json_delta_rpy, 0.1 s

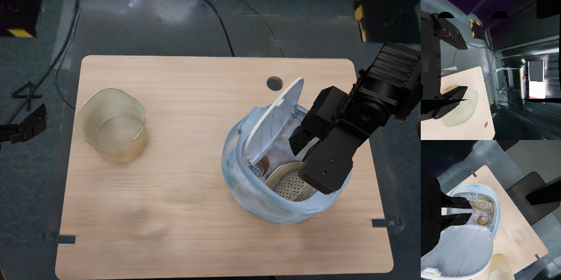R 353 -205 257, 0 0 -100, 57 82 0, 14. L 487 350 196, 79 -20 -58, -26 -97 -2, 108. Camera 162 4 838, 34 -6 -94, -2 -100 5

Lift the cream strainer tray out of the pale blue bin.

{"right": {"position": {"x": -1.3, "y": 0.6, "z": -2.9}, "rotation": {"roll": -0.7, "pitch": 0.8, "yaw": -0.2}}}
